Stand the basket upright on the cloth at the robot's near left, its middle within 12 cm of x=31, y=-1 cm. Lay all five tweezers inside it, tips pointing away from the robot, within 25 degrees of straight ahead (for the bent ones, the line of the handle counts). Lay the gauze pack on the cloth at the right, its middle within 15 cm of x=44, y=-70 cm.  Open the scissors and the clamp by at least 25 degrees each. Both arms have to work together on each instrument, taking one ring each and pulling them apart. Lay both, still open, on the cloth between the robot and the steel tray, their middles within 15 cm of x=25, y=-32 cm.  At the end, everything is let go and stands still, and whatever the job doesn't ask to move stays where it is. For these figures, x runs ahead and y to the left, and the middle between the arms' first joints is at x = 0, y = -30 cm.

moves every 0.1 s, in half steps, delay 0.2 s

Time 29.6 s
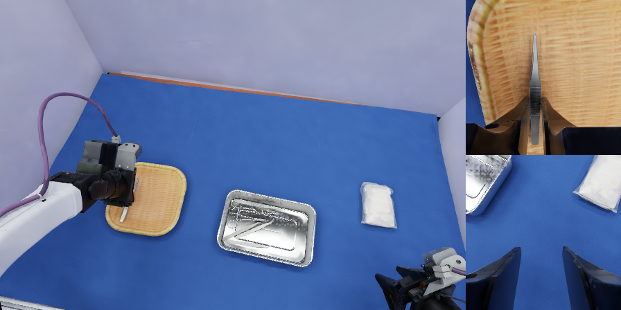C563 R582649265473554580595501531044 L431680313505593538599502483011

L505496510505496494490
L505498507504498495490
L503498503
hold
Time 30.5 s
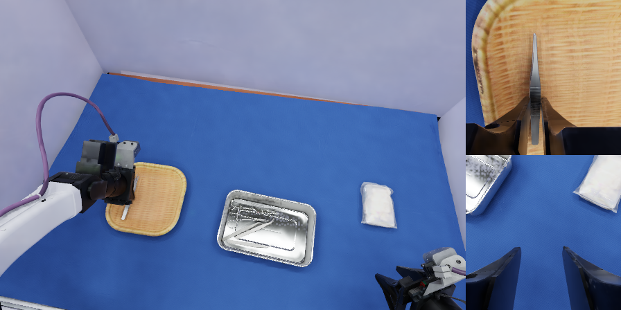C563 R582649265473554580595501531044 L432680314505592540599500486011

hold
L500498500500500500495
hold
hold
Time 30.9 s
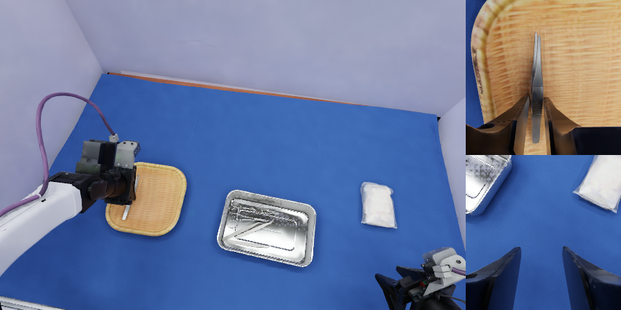C563 R582649265473554580595501531044 L432680314505592540599500486015

hold
L500466500
L500434500
L516416500500506500500
L530404505504512501500
L555432497504526501500
L575462483502538504500
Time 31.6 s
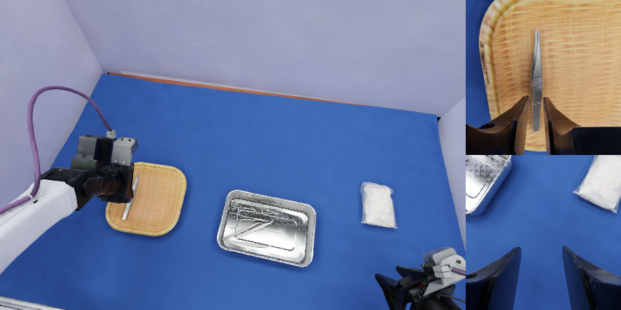C563 R582649265473554580595501531044 L432671316506591542599500486015

L589482479500546506500
L591484486502550507500
L592482492505550507500
L592480497506550505500
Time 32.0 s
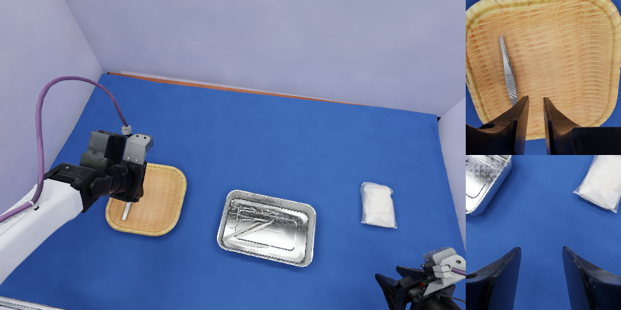C563 R582649265473554580595501531044 L446668312513591540594502465015

L593486499506550505500
L592492497505552507500
L593496496505552507500
L595496497505552507500
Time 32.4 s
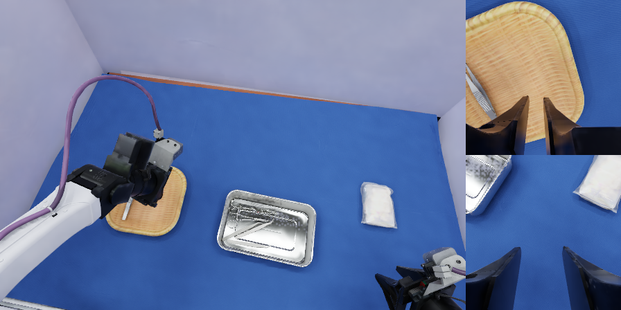C563 R582649265473554580595501531044 L458666311520590540585504447015

L596492498506552505500
L596492498506552505500
L596494495506552505500
L596494493505552507500
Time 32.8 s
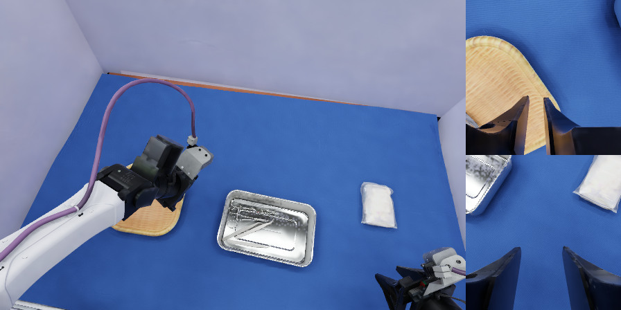C563 R582649265473554580595501531044 L471665309527589536570508429015

L597496491505552507500
L597496491505554507500
L596496490505554507500
L594498489505554507500
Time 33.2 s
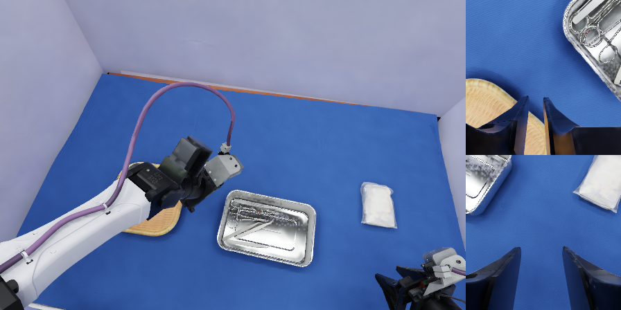C563 R582649265473554580595501531044 L487664308535588531549512414015

L595498487505554507500
L595500484505554507500
L595500484503554508500
L594500483503554508500
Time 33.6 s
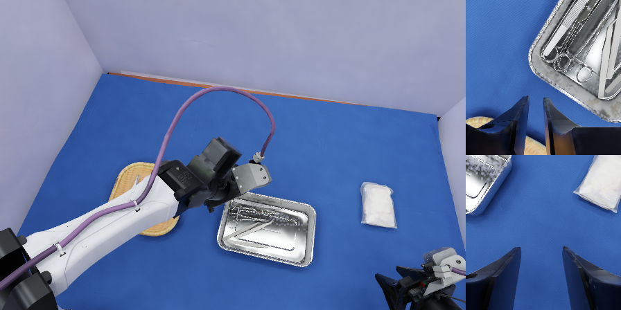C563 R582649265473554580595501531044 L499664307539588526530515406015

L592500482503554508500
L589502479503554508500
L562504480502542507500
L555508482501540508500
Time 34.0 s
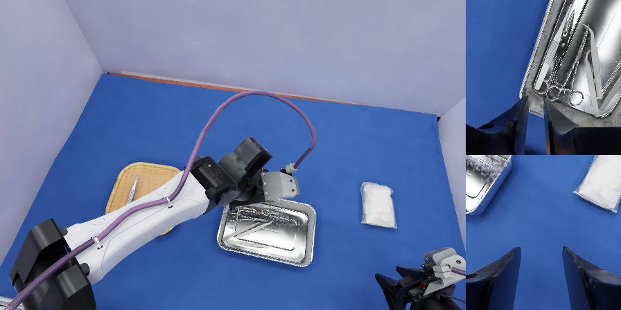C563 R582649265473554580595501531044 L514663306544588519505519402015

L548512481501538508500
L553510485502538507500
L540512481500532506500
L527522478498524506500
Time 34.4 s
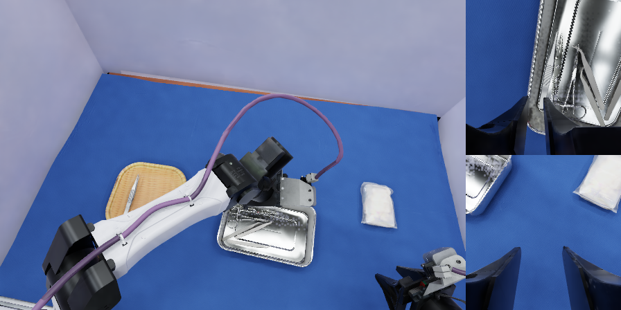C563 R582649265473554580595501531044 L521663306544588515492521403015

L517526483498518506500
L518528489497514503500
L518528489497512503500
L520526489499510502500
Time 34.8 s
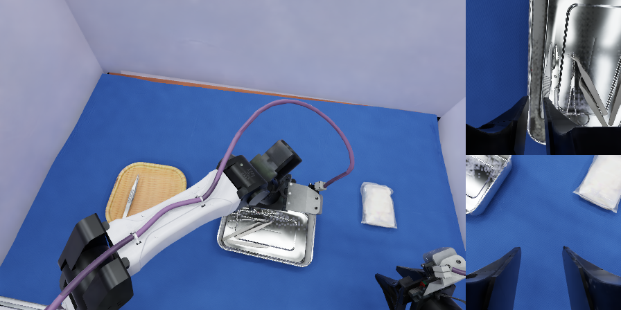C563 R582649265473554580595501531044 L522666305543589512484520403015

L522524490500510500500
L523524491500510500500
L522524493500510500500
L519524493500510500500
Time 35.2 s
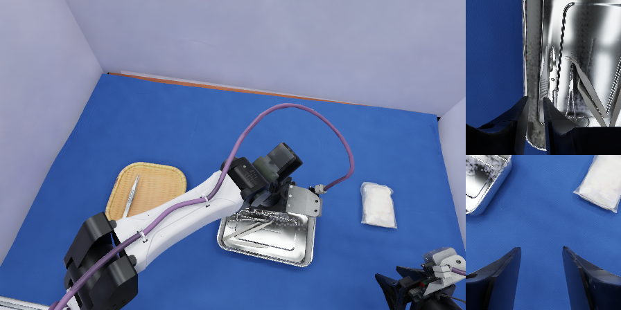C563 R582649265473554580595501531044 L523667304543590511483520403015

L519518493498508499500
L518512492500508497500
L516512490498508499500
L515512492498508499500
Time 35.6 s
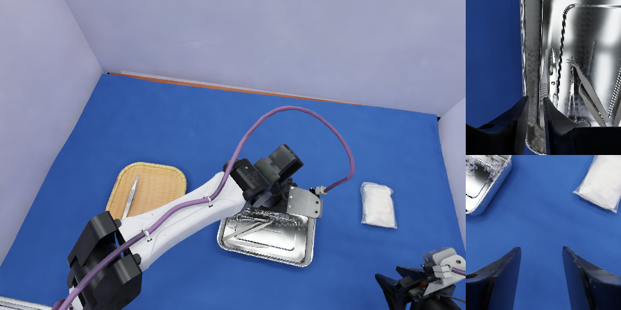C563 R582649265473554580595501531044 L523669305543590511483520404015

L513512490500508500500
L512512492500508500500
L511508493
L507502498
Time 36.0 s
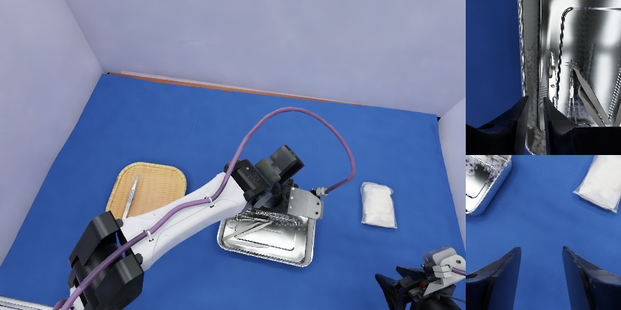C563 R582649265473554580595501531044 L524670304543590510481520404015

L503498503
L502496504
L499494504
L499496504
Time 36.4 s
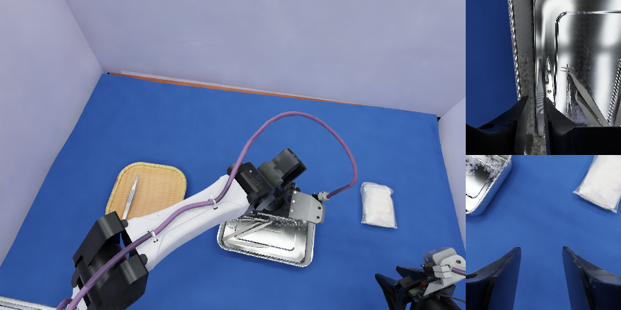C563 R582649265473554580595501531044 L525671303543590509478519404015

L500496503
L500496503
L500496503
L500496503
L500496503
L500496503
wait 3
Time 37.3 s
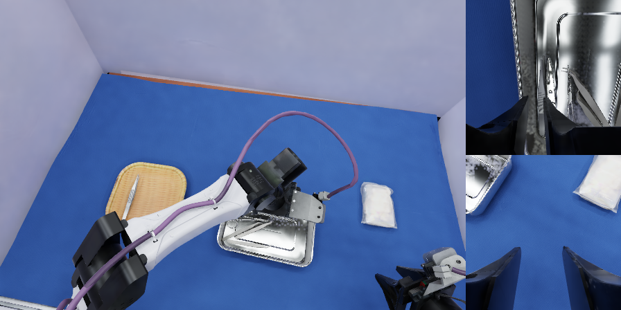C563 R582649265473554580595501531044 L526670303544589509479520404015

L496502499
L496502499
L496502499
L496518502
L496532502499498502500
L497534500
L495544496
L491550495
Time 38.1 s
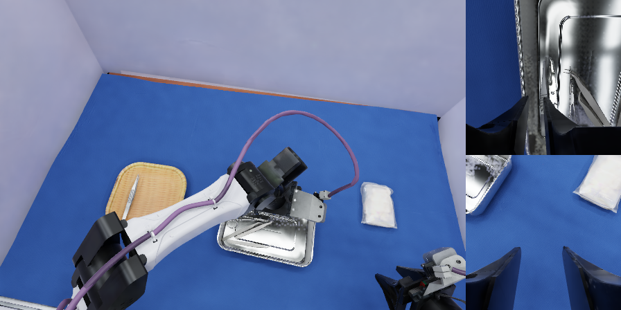C563 R582649265473554580595501531044 L527670304545589510479521405015

L491550495
L493542496
L495538496
L493538496
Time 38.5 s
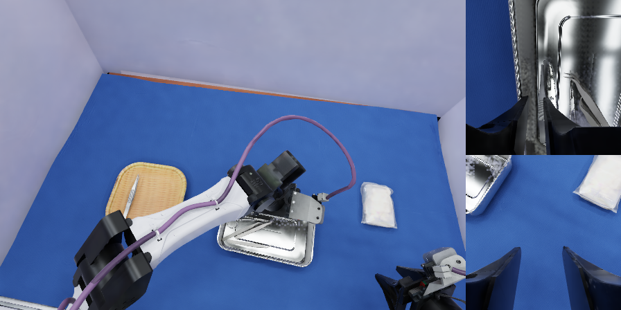C563 R582649265473554580595501531044 L526675304545589510479521405015

L491542495
L491544495
L491540495
L491534495
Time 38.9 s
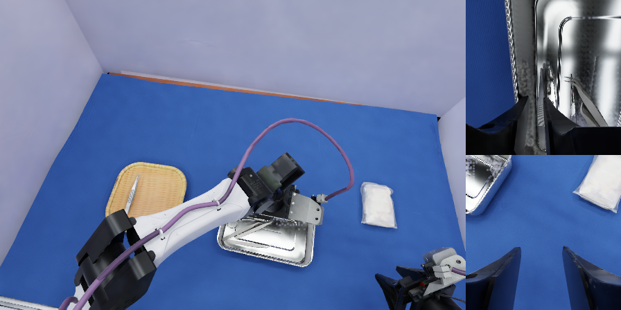C563 R582649265473554580595501531044 L527677304545589509479521405015

L491528495
L493524496
L491524495
L491522495
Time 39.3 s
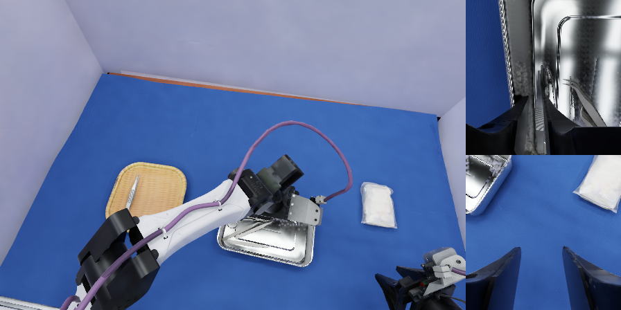C563 R582649265473554580595501531044 L526678304545589509479521405015

L493522496
L493520496
L494514498
L495508496
hold
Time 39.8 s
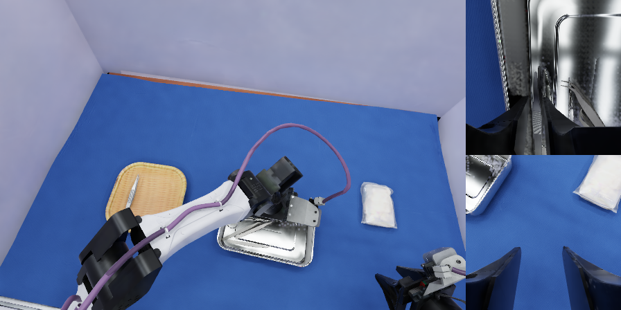C563 R582649265473554580595501531044 L526681303544590509479520404015

hold
hold
L499498502500498500485
L499498502500498500485
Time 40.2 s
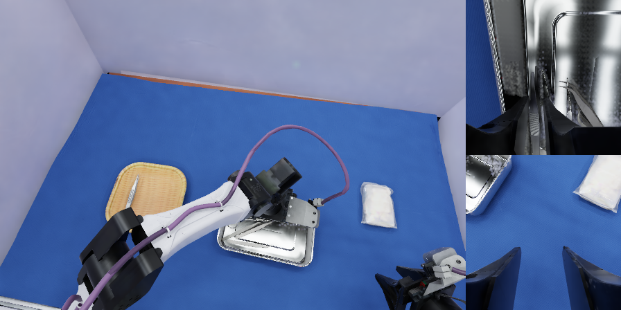C563 R582649265473554580595501531044 L526681303544590509479520404015

L500498500500498500491
L500498500500498500492
L500498500500498500492
hold
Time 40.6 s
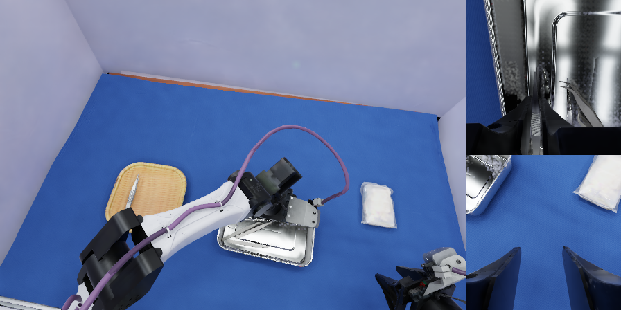C563 R582649265473554580595501531044 L526681303544590509479519404008

L503484500
L510468498
L510444498
L511422499
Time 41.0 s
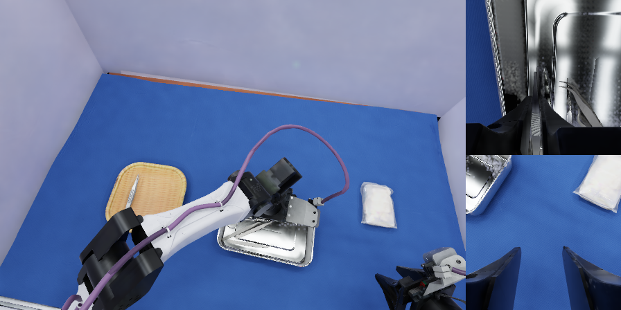C563 R582649265473554580595501531044 L525681303543590509480519404008

L510390501
L503370497
L476370498500490500492
L446384498497478500492
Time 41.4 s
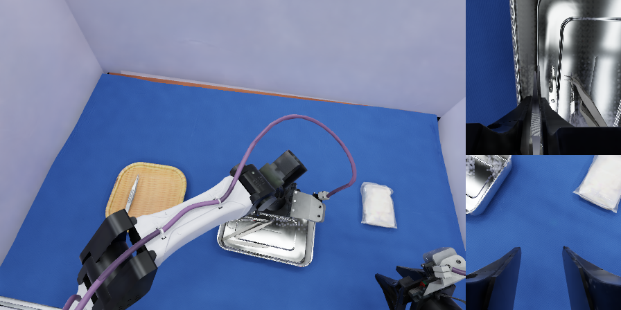C563 R582649265473554580595501531044 L528668305545589510481520404008

L413422500493464502492
L403440506494456498492
L395460515495450496492
L401472523498448493492
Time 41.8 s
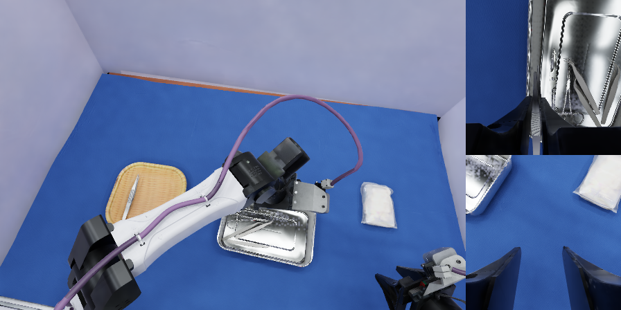C563 R582649265473554580595501531044 L520661303541590512492516402008

L416474528502448489492
L421472530503450487492
L423468531506450487492
L423464534506450487492
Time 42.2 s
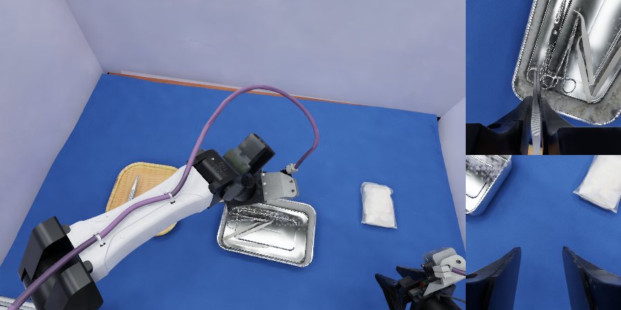C563 R582649265473554580595501531044 L504663305536592517517511402008

L422468533506448487492
L421472530506448487492
L420480529506448490492
L420482529506450490492
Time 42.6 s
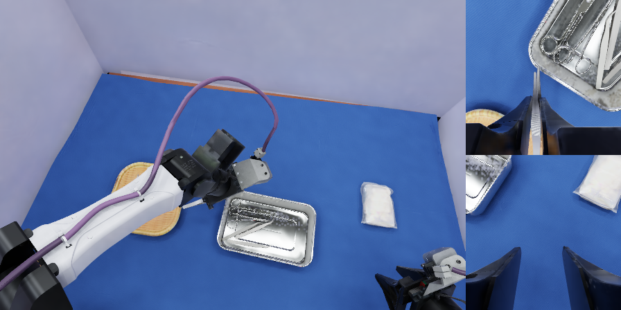C563 R582649265473554580595501531044 L491663308532592524541509409008

L420484532506450490492
L419488530506450490492
L417488532505450491492
L419490530505450491492
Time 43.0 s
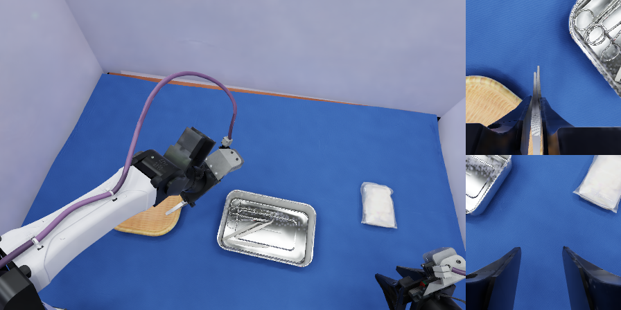C563 R582649265473554580595501531044 L476665311526592530565506425008

L419490530507450492492
L417492529507450492492
L416492528505450494492
L416492531507450492492
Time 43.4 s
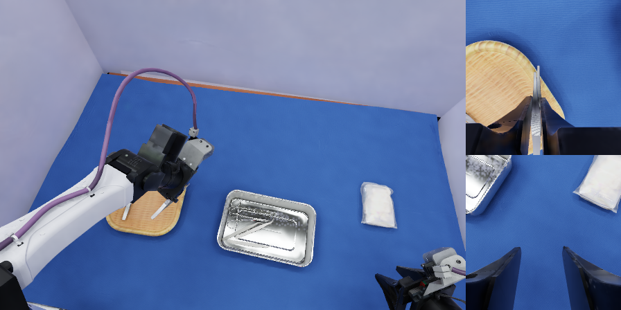C563 R582649265473554580595501531044 L464668314520592533580504441008

L414494529505450494492
L414494526505452494492
L417496526505452497492
L425496526505454497492
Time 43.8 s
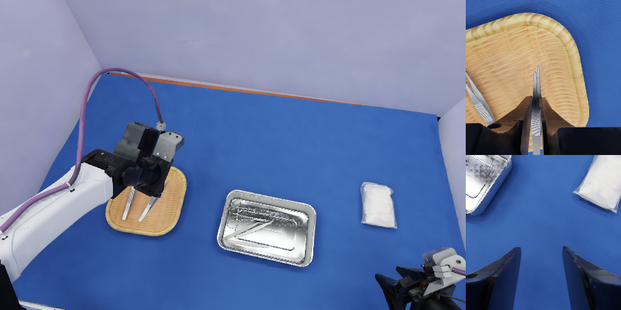C563 R582649265473554580595501531044 L451671317513593535593501463008

L445492521507464498492
L463502518507476498492
L475512513507486498492
L481520513506492500492
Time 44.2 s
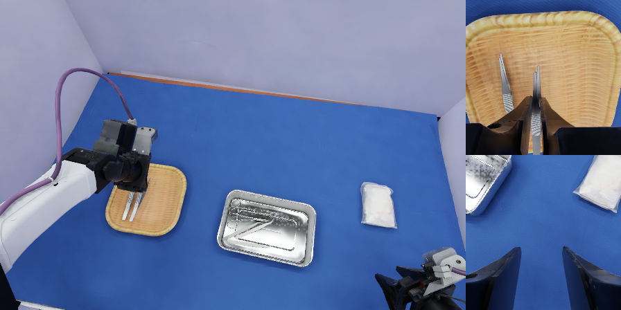C563 R582649265473554580595501531044 L441672319507593537598500483008

L484514513506494500492
L491512513507496501492
L495516512
L497520510
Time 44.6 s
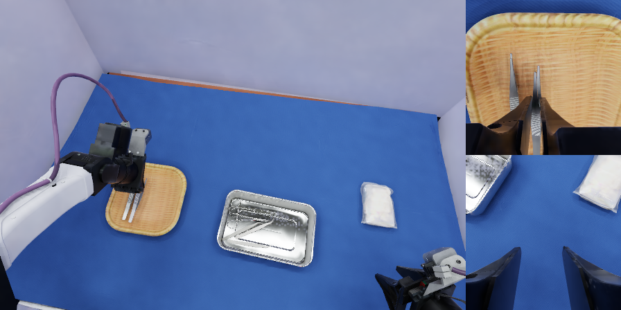C563 R582649265473554580595501531044 L439675320506592538599499486008

L497520510
L497518510
L495518509
L495512509
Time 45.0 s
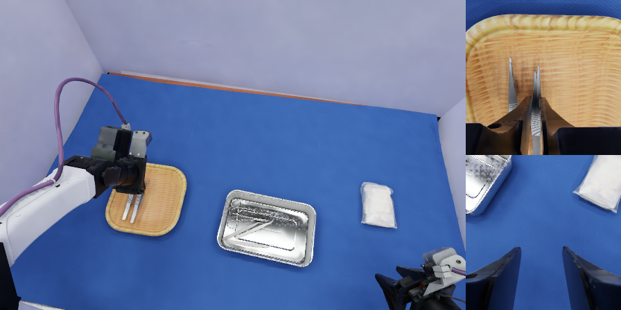C563 R582649265473554580595501531044 L439678320506592538599499487008

L497508510
L495504509
L495502509
L495502506
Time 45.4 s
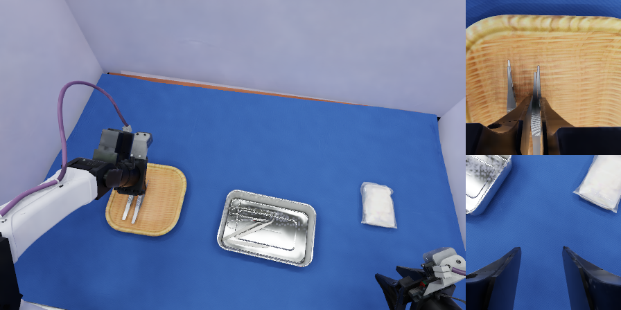C563 R582649265473554580595501531044 L439679320506592539599499487008

L495502506
L496502505
L495500503
L496500502
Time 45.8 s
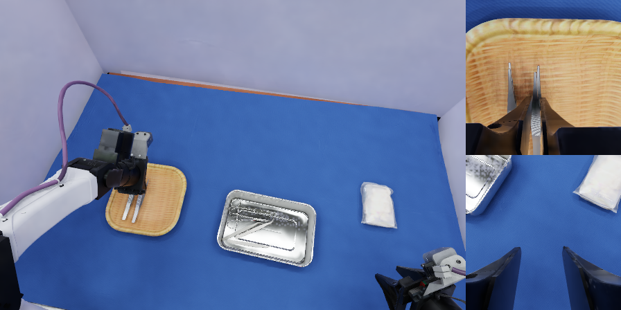C563 R582649265473554580595501531044 L439679321506592540599499487008

hold
hold
hold
hold
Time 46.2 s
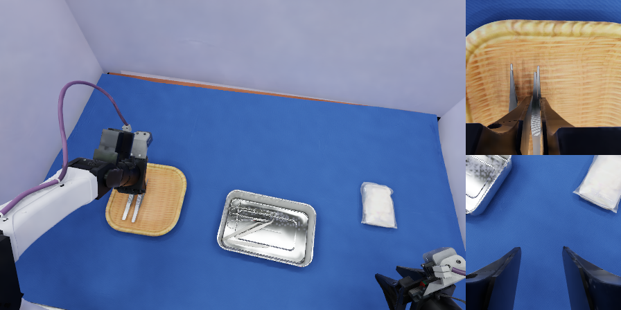C563 R582649265473554580595501531044 L439679321505592540599500487008

L500500500499502502514
L500500500500502500509
L500500500500502500508
hold
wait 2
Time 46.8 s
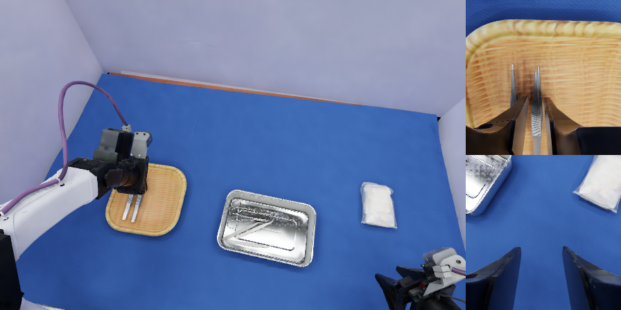C563 R582649265473554580595501531044 L439680321505592540599500487017

hold
L504464498
L504430498
L522412493498506499500
